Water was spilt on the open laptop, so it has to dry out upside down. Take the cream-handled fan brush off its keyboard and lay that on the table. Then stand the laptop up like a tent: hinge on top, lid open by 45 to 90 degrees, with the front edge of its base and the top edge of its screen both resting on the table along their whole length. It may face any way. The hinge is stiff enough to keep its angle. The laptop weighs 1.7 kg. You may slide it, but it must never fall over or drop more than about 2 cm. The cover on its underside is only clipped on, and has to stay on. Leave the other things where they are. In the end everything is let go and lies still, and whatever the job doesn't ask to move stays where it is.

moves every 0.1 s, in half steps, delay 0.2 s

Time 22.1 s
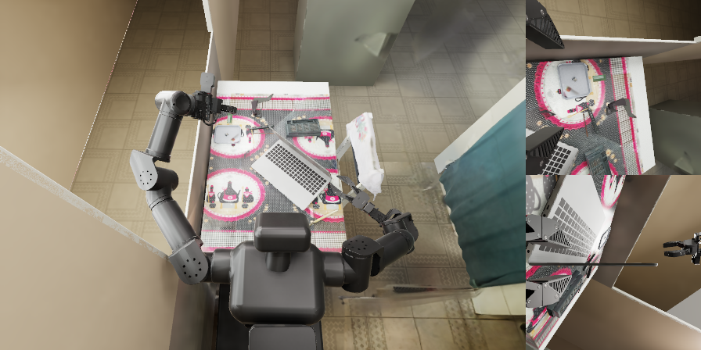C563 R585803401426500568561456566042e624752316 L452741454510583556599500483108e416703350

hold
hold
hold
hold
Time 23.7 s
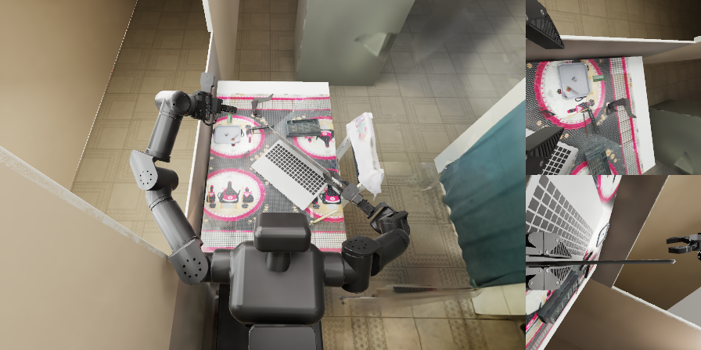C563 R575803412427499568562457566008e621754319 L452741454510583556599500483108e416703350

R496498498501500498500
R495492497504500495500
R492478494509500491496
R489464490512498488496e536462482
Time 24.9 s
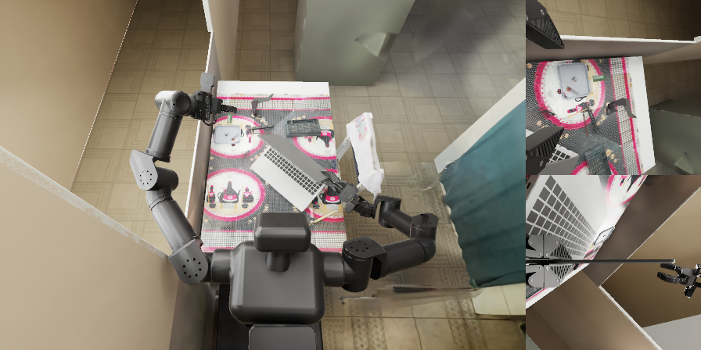C563 R567789404427502569545426550005e636735309 L452741454510583556599500483108e416703350

R460442463527498482496
R458446462527498482496
R457452461525498481496
R457456459525498481496
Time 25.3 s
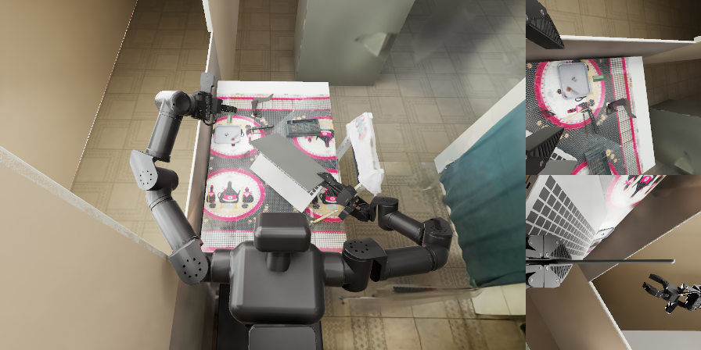C563 R561780397427502569532413536005e640727301 L452741454510583556599500483108e416703350

R456460457524496483496
R455464456524496483496
R454468453525498481496
R452472452524498483496
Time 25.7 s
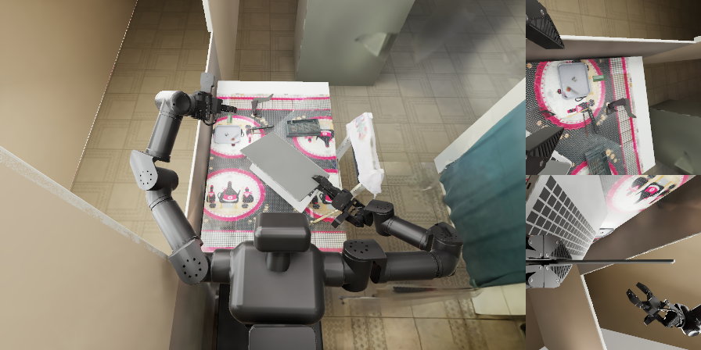C563 R554774389427502569518404521005e642722294 L452741454510583556599500483108e416703350

R452478452524498483496
R452482452524498483496
R450484451522498482496
R451486450522498482496
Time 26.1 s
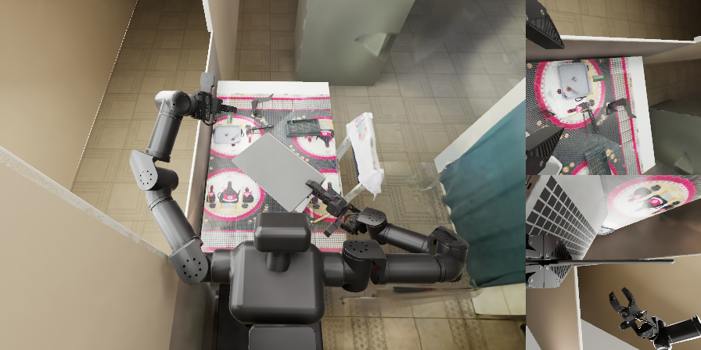C563 R546771381428501569502400504005e643719291 L452741454510583556599500483108e416703350

R453492451522496482496
R453496451522496482496
R453498451522498482496
R453502451521498484496
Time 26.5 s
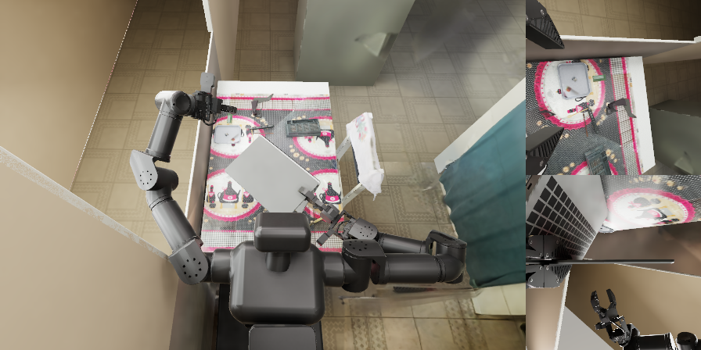C563 R537770372427501569486402487005e643720290 L452741454510583556599500483108e416703350

R455506451521498484496
R455508451521498484496
R455510451521500484496
R455512451522498482496
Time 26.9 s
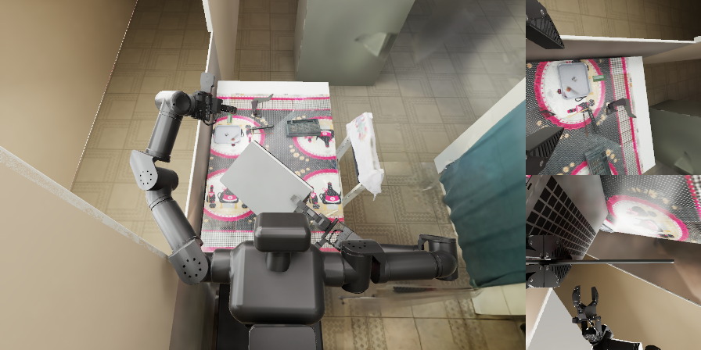C563 R529772363427501568471409470005e642726292 L452741454510583556599500483108e416703350

R457516455521498484496
R459518456521498484496
R459522456522498482496e481556502
R461524457522498482496e479554497
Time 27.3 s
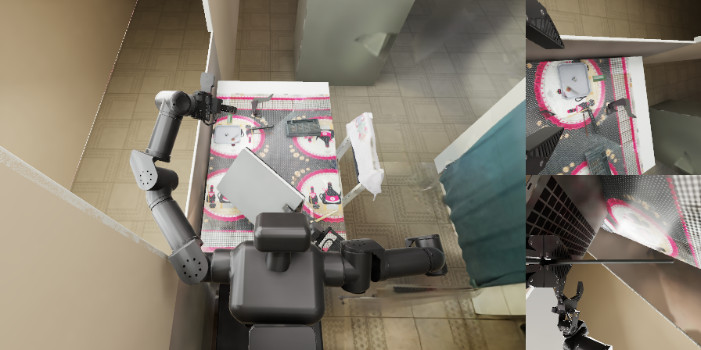C563 R521776355427501569458421456005e639736296 L452741454510583556599500483108e416703350

R465524463521498484496
R471522468517498488496
R476518475513498491496
R487508485509498495496
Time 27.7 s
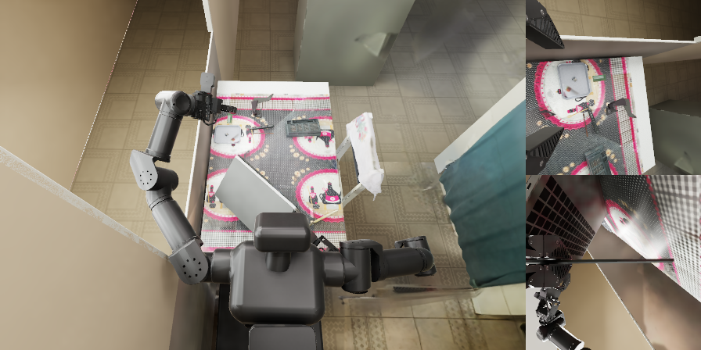C563 R514782347427501568447435445006e635746297 L452741454510583556599500483108e416703350

R490506489506500496496
R488506488509500495495
R489506490509498495495
R491504491506498496495
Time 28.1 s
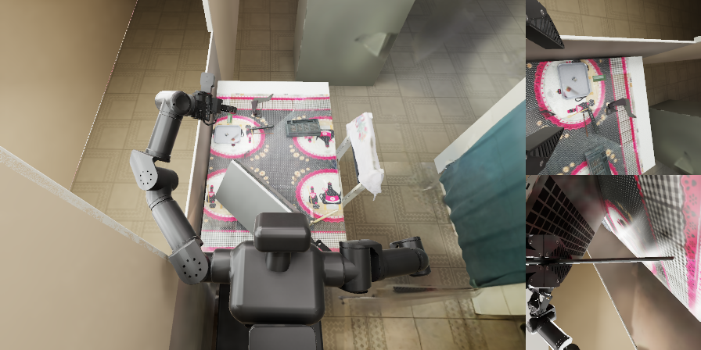C563 R512785344427501568444442441006e633750297 L452741454510583556599500483108e416703350

R491502491506500496495
R490502493506500496495
R490502493505500498495
R494498495
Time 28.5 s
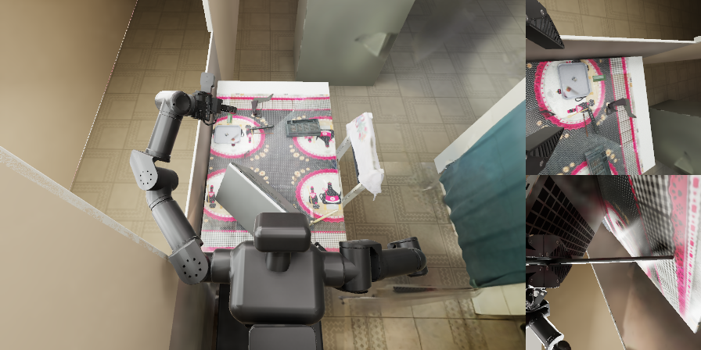C563 R510788342427501568442447438006e632752297 L452741454510583556599500483108e416703350

R495496496
R496496498
R496496498
R496496498
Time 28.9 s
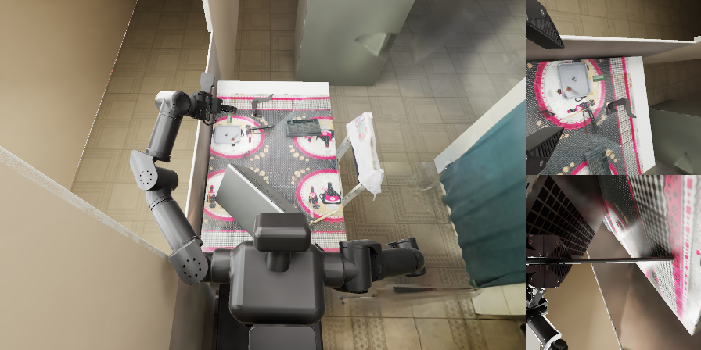C563 R509789342427501568441449438006e631753297 L452741454510583556599500483108e416703350

R496496498
R498496499
R498496499
R498496499
R499496497502498501522
R499496497502498501522
R510496489502500501522
R520496481500500500511
R535502468499500497515
R538498463500500500512
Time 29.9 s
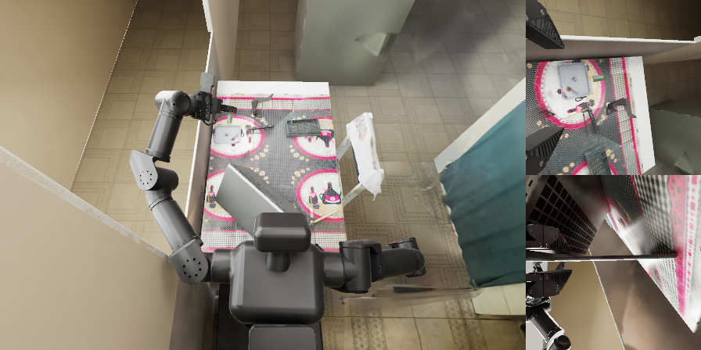C563 R510787341427499568442449437027e632752297 L452741454510583556599500483108e416703350

R534502466498500499508
R522504477
R526486475498500499505
R534466466500500500505
